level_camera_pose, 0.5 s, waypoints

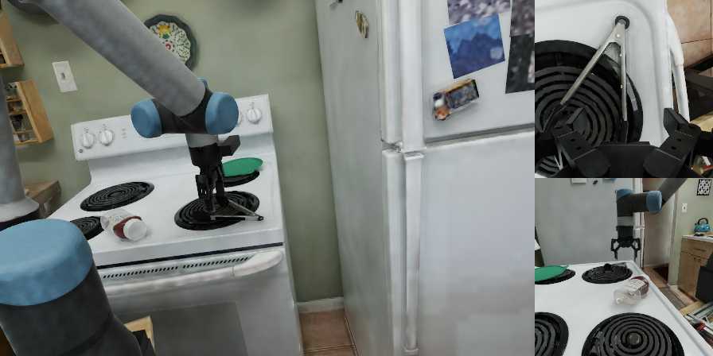R -182 353 818, 0 100 0, -14 0 -99, 85. Camera 420, -5 35 93, 99 14 0
R455588454500600500486500401085

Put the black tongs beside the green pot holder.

R455596454500600500488500401081
